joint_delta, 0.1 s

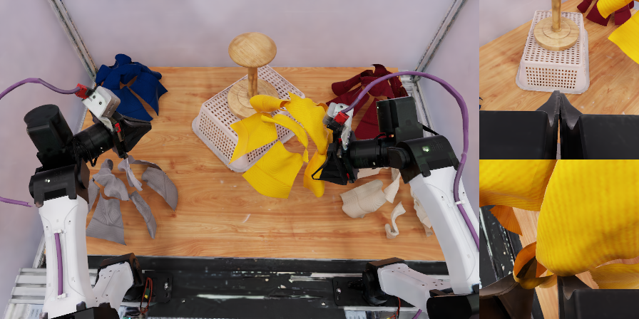R joints 13 64 72 -61 -50 -33, 206 -139 271, 21 84 -50, 92 -34 -19, 21. L joints 16 53 59 -24 59 14, 278 238 332, 71 -69 -15, -70 -72 1, 0. Camera -170 13 951, 51 3 -86, 2 -100 -2

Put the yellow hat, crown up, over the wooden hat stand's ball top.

R488484478549493520479
